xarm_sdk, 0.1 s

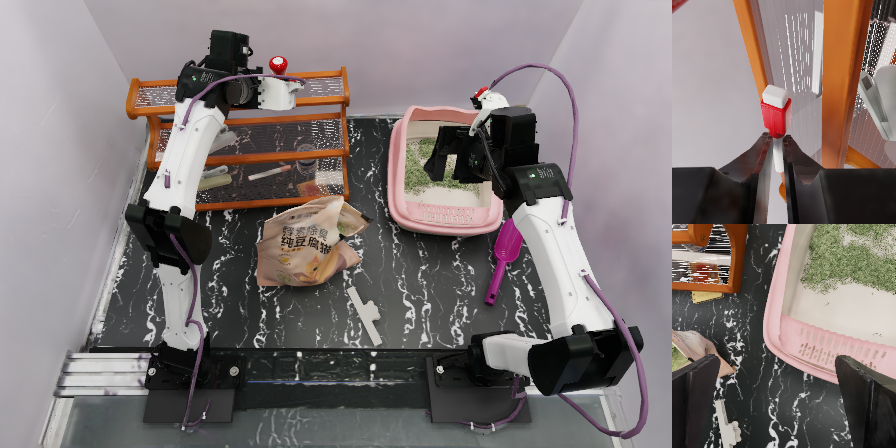R 341 -221 300, 77 27 -58, 18 -96 -21, 87. L 529 227 329, 75 -2 -66, -66 6 -75, 9. Camera -181 8 963, 50 0 -86, 0 -100 0
right.set_servo_cartesian([341.2, -220.7, 300.0, -159.6, -52.0, -5.9])
right.set_gripper_position(850)
left.set_servo_cartesian([528.6, 226.6, 328.6, -131.5, 1.8, -93.4])
left.set_gripper_position(87)

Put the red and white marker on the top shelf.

right.set_servo_cartesian([341.3, -220.7, 300.3, -159.7, -52.1, -5.8])
left.set_servo_cartesian([550.6, 228.5, 330.0, -128.0, 2.2, -93.7])
left.set_gripper_position(0)
